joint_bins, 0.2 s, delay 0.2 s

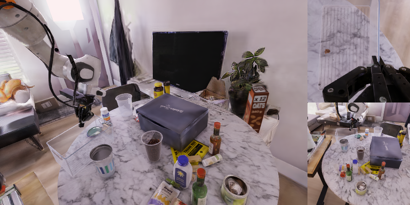R joints 37 23 -6 -119 21 120 9, 392 302 151, -44 7 -90, -9 99 12, 4. Camera 160 -411 579, 66 59 -47, 62 -78 -9

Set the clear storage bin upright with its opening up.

129 131 128 129 129 130 128 1
